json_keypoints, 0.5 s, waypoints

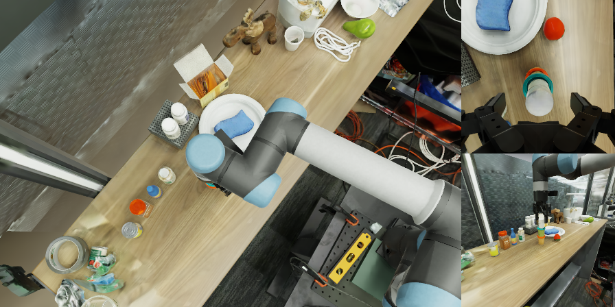R 607 224 155, 0 0 -100, -99 17 0, 85. Camera 474 315 1146, 13 -17 -98, -79 -62 0
{"arm": {"points": [607.5, 224.6, 274.7, 658.7, 215.2, 154.6, 555.7, 233.0, 154.8]}}

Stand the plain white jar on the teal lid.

{"arm": {"points": [607.4, 224.1, 304.7, 659.0, 215.2, 184.6, 555.5, 233.1, 184.8]}}
